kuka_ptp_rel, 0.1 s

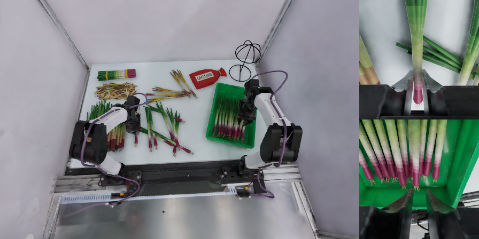R joints -4 84 63 -63 2 13, 236 -318 105, 11 -4 -99, -29 -96 0, 20. L joints -15 91 49 -40 -3 -17, 242 240 24, 16 1 -99, 4 -100 -1, 13. Camera -169 13 963, 45 -1 -89, -5 -100 -1

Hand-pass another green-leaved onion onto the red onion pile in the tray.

R: GRIP(19.4)
L: PTP_REL {A1 -0.07, A2 -1.06, A3 1.02, A4 -1.97, A5 -0.01, A6 -0.07}
L: GRIP(11.4)
